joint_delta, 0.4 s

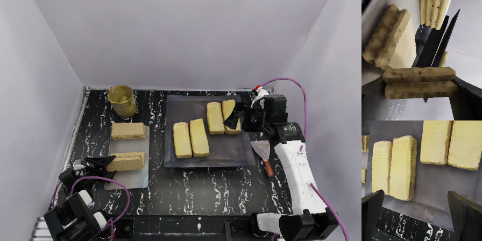R joints 5 80 86 -49 -18 15, 354 -209 288, 68 37 -64, 14 -92 -38, 88. L joints 39 75 9 26 56 -65, 261 314 73, 86 -37 -35, 38 3 92, 71. Camera -82 31 985, 53 -2 -85, 0 -100 3

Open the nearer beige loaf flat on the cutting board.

L500500502529494490497
